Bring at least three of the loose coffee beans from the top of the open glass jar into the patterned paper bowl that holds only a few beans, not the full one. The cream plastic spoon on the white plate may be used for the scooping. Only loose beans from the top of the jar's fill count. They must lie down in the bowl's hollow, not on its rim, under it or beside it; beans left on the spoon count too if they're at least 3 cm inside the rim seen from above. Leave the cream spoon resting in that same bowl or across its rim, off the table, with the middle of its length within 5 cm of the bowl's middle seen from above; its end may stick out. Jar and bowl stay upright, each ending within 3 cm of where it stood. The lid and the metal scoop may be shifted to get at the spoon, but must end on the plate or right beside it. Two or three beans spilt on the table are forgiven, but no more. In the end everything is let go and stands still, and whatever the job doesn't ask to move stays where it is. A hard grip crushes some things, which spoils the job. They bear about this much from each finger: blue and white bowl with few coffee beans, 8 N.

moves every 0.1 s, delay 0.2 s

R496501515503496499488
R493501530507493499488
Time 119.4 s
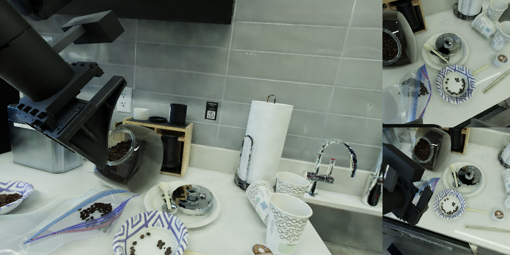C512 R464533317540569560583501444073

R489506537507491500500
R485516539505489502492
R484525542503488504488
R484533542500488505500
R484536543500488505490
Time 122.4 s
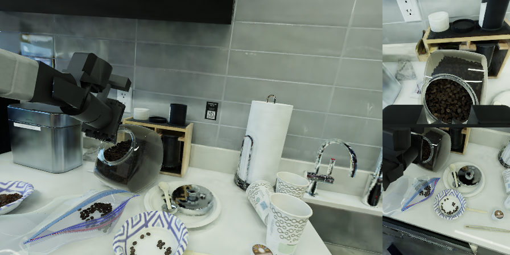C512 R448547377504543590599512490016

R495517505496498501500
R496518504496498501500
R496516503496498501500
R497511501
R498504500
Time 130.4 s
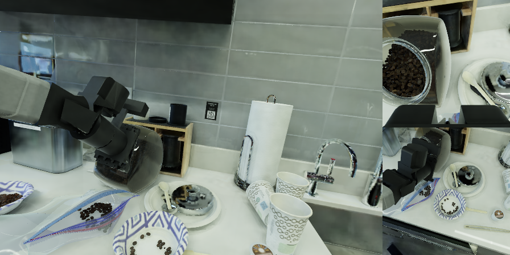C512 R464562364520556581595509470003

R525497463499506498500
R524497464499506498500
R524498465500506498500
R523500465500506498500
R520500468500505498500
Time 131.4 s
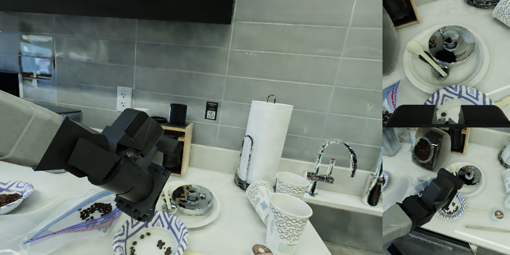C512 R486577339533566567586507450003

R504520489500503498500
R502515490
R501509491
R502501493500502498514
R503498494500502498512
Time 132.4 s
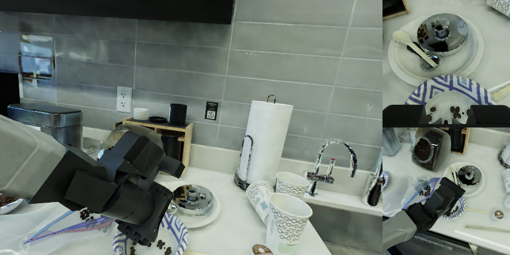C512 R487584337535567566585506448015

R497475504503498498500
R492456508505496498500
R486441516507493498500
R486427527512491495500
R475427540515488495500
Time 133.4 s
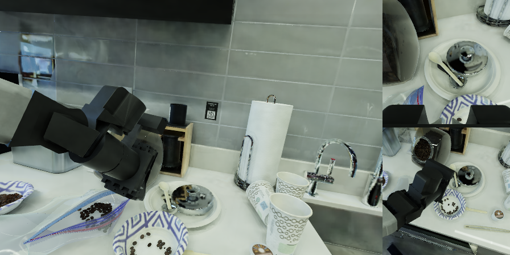C512 R476565346528560575592506460015

R463454538514489500500
R463453538514488500500
R463455537513488500500
R463457536512488501500
R462461536511488501500
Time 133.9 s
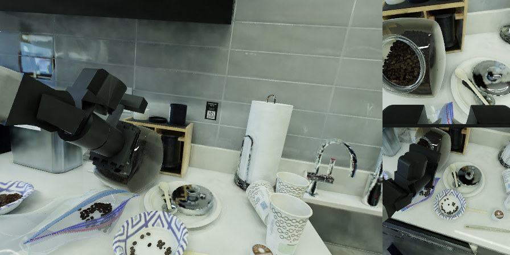C512 R463555359518550585596507475015

R464473537509489502500
R467486536506490503500
R471496532503491504500
R479498523502493504500
R484497520502495504500
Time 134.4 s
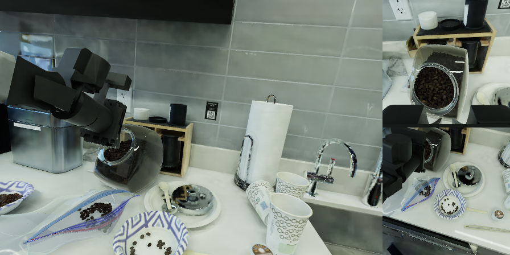C512 R452547369509542590599508487015

R486496519502495503500
R485498520501495503500
R484500519501495503500
R485499518501495503500
R486499517501496503500
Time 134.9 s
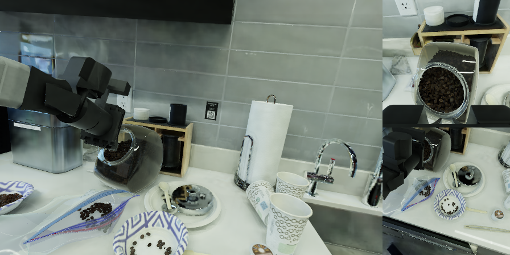C512 R450550373506544590599509489015

R486497517501496503500
R486498517501496503500
R487497515501496503500
R488496513501496503500
R489494512502497503500
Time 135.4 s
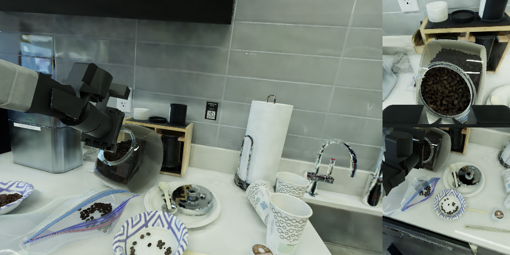C512 R449552375504545589599509491015

R489493511502497503500
R489494510502497503500
R489494510502497503500
R490495508501497503500
R493497505501498502500
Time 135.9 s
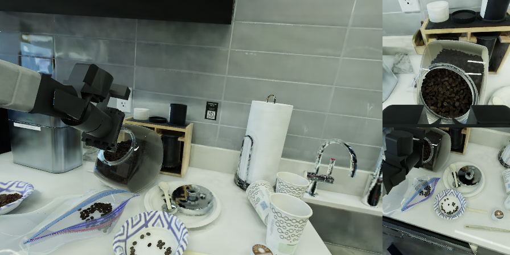C512 R448552376504544590599510491015

R497499502
hold
hold
hold
hold
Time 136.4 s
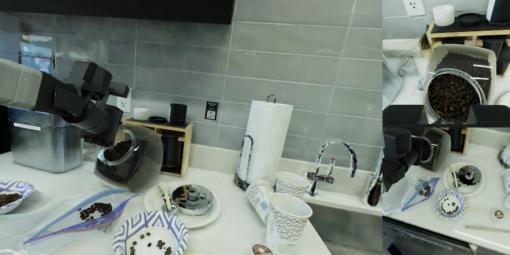C512 R446551378501543590599512494015

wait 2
R498504512502497499500
R496508523503495497500
R494512531504492496500
R492514532504491496500
R494511530505491495500
R495507525505492495500
R496503517504494496500
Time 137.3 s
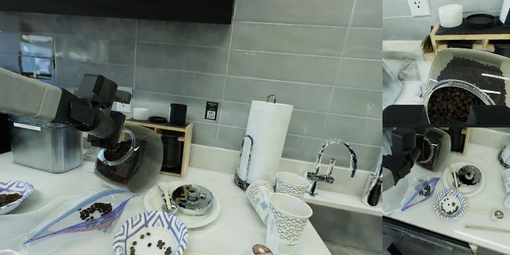C512 R444555389495540592599511500015

R498503514502496497500
R499503513501498497500
R499503510501499497500
R499506506
R501507504
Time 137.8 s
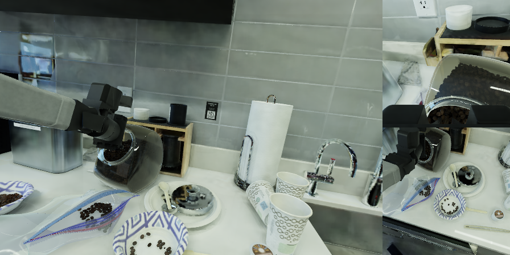C512 R442558396491537593599509506015

R503505504
R503506503499500498500
R503507502
R503508502
R503510501498500498500
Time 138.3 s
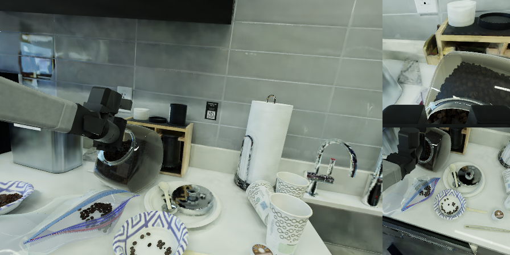C512 R442560397490537592599510507015

R503509501
R503506501
R503504500
R503504500
R503504499
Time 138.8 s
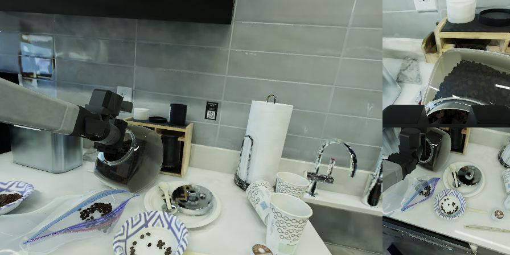C512 R442562398490538592599510507015

R503504499
R503504499
R502504499
R502504500
R502504500
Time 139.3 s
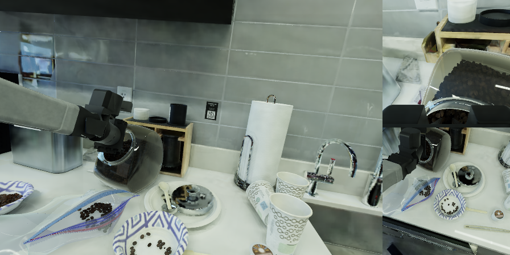C512 R442562398490538592599508507015

R502503500
R501503500
R501503500
R501503499
R501503499
R501503499
R501503499
R501503499
R501503499
R500502500
R500502500
R500503499
R501502500
R500502500
R500502500
R500502500500500500495
R500502500500500500495
R500502499500500500495
R499501499500499500495
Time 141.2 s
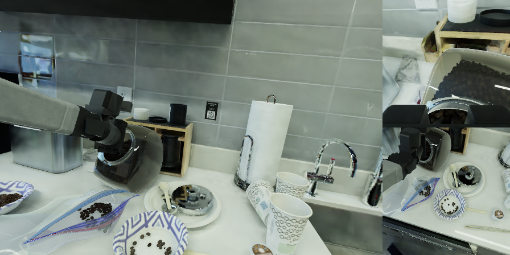C512 R443562398491539592599508507010

R499501499500499500495
R498501499
R498501499
R498501499
R499501499500499501509
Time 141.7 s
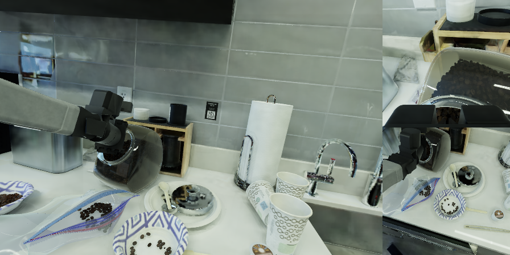C512 R443562398491539592600507506004

R499501499
R498501499
R497501499
R498501499
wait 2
R499485499503500499500
R499469499507500498500
R499462497508500498500
R499456495509500497500
